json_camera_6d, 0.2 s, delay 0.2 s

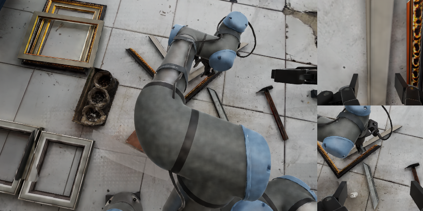R 319 -79 450, -8 -22 97, 100 -5 7, 87. L 194 -166 886, -19 34 92, 56 81 -19, 54. Camera 830, 4 -26 -97
{"right": {"position": [0.319, -0.079, 0.450], "rotation": [-0.035, -0.974, -0.223, 0.996, -0.051, 0.066], "gripper": 0.087}, "left": {"position": [0.194, -0.166, 0.886], "rotation": [0.807, -0.480, 0.344, 0.560, 0.807, -0.187], "gripper": 0.054}}

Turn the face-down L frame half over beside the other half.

{"right": {"position": [0.319, -0.079, 0.450], "rotation": [-0.035, -0.974, -0.223, 0.996, -0.051, 0.066], "gripper": 0.087}, "left": {"position": [0.194, -0.164, 0.894], "rotation": [0.806, -0.479, 0.347, 0.561, 0.806, -0.190], "gripper": 0.053}}
